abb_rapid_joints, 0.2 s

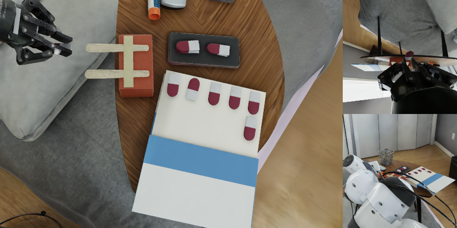R joints 64 37 -84 -121 0 141 68, 578 -251 52, 8 -64 -77, 99 14 -2, 25. Camera 299 -480 629, 27 0 -96, 10 -99 3
MoveAbsJ [63.6,37.3,-84.1,-120.9,0.4,141.4,67.8], vmax, fine, tool0;
g_MoveTo 24.5;

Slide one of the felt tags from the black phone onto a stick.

MoveAbsJ [62.0,35.8,-83.6,-121.3,0.9,143.6,66.9], vmax, fine, tool0;
g_MoveTo 0.0;
